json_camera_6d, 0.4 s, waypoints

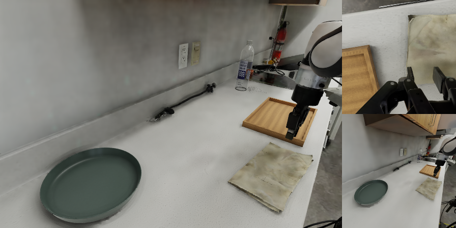R 403 68 698, -10 91 39, -71 21 -67, 34. Camera 440, 3 -89 -45
{"arm": {"position": [0.403, 0.068, 0.698], "rotation": [0.697, 0.350, -0.627, -0.710, 0.209, -0.673], "gripper": 0.034}}

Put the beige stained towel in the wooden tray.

{"arm": {"position": [0.406, 0.071, 0.710], "rotation": [0.712, 0.337, -0.616, -0.695, 0.210, -0.688], "gripper": 0.034}}
